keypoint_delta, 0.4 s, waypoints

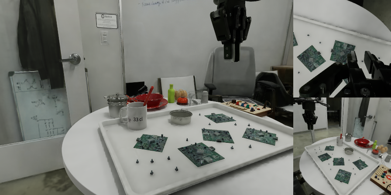R 185 10 385, 6 99 -9, -79 -1 -62, 17. Camera 305, 0 25 97, 100 2 0

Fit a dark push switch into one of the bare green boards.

R357572531485500514493501520
